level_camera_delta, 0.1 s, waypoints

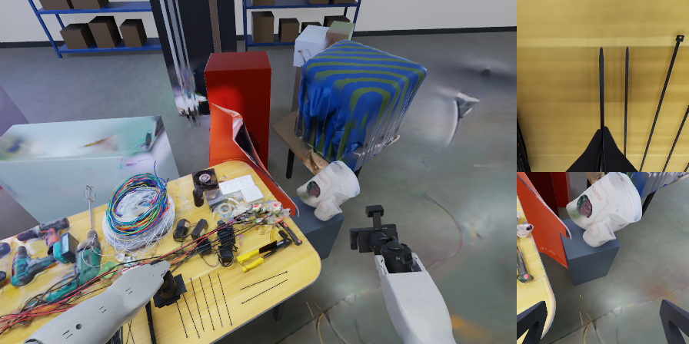R 350 721 447, 6 61 79, 99 -13 2, 89. L -292 955 313, 1 100 1, 88 -1 48, 2. Base. Camera 1013, 0 71 70, 100 0 0

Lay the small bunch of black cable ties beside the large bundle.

R500499500500500500500 L500500498500500500498 B499501500
